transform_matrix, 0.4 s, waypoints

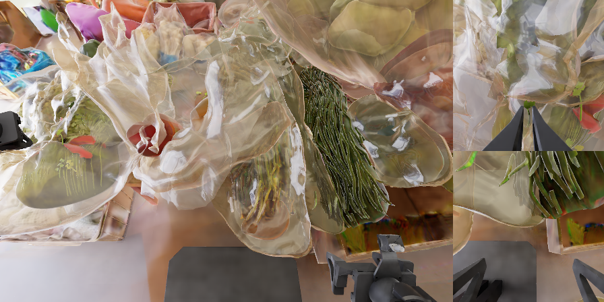R 236 -249 35, 60 0 -80, 0 -100 0, 100. L 474 511 124, 30 12 -95, 37 -93 0, 10. Base. Camera 219 26 533, 50 0 -87, 0 -100 0
right matrix: 0.798 0.001 0.603 0.236 -0.001 -1.000 0.003 -0.249 0.603 -0.003 -0.798 0.035; gripper: 0.100
left matrix: 0.878 0.371 0.301 0.474 0.352 -0.929 0.118 0.511 0.324 0.002 -0.946 0.124; gripper: 0.010
base: 0.000 0.000 0.000

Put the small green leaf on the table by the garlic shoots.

right matrix: 0.797 0.001 0.603 0.236 -0.001 -1.000 0.003 -0.249 0.603 -0.003 -0.797 0.034; gripper: 0.099
left matrix: 0.881 0.370 0.293 0.471 0.348 -0.929 0.125 0.513 0.319 -0.008 -0.948 0.152; gripper: 0.009
